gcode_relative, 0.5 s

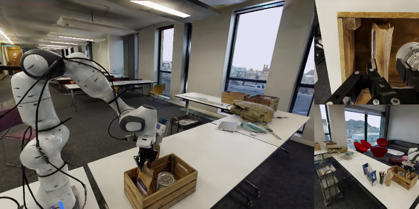R 390 -151 179, -4 1 -100, 100 -1 -4, 39. Camera 14 -739 717, 58 77 -26, 80 -59 3

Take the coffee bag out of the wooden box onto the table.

G91 G1 X0.1 Y0.4 Z-0.5 A0.0 B0.0 C0.0 S0.4
